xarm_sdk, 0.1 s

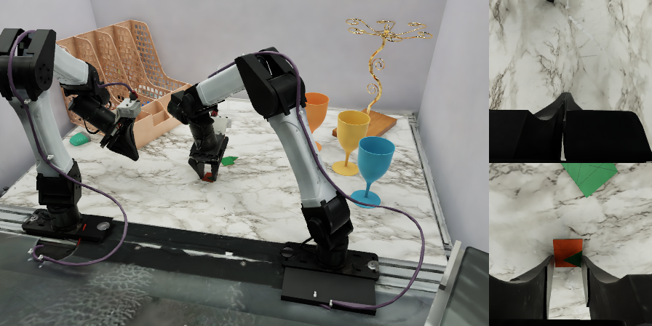R 260 30 17, 33 -7 -94, -11 -99 4, 33. L 222 222 80, 1 -79 -61, -100 -1 -1, 0. Camera -641 -243 687, 81 16 -56, 19 -98 0
right.set_servo_cartesian([260.2, 30.2, 16.9, 177.7, -19.6, -5.5])
right.set_gripper_position(314)
left.set_servo_cartesian([222.0, 221.8, 80.4, -179.3, -52.3, -90.2])
left.set_gripper_position(0)

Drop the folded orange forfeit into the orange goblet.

right.set_servo_cartesian([255.1, 7.1, 78.5, 173.4, -17.4, -3.2])
right.set_gripper_position(267)
left.set_servo_cartesian([222.1, 221.5, 80.6, -179.3, -52.4, -90.2])
